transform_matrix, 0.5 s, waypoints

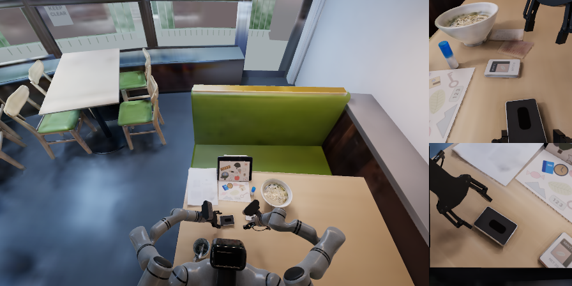R 326 -150 121, 23 22 -95, 69 -72 0, 65. L 355 17 54, 21 -69 -70, -98 -13 -17, 64. Camera -73 56 1288, 65 2 -76, 6 -100 2
right matrix: 0.681 0.695 0.233 0.326 0.659 -0.719 0.221 -0.150 0.321 0.003 -0.947 0.121; gripper: 0.065
left matrix: -0.021 -0.977 0.213 0.355 -0.715 -0.134 -0.687 0.017 0.699 -0.167 -0.695 0.054; gripper: 0.064

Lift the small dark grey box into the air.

right matrix: 0.682 0.694 0.232 0.326 0.658 -0.720 0.221 -0.150 0.320 0.002 -0.947 0.121; gripper: 0.066
left matrix: -0.014 -0.976 0.218 0.359 -0.715 -0.143 -0.684 -0.005 0.699 -0.166 -0.696 0.046; gripper: 0.066
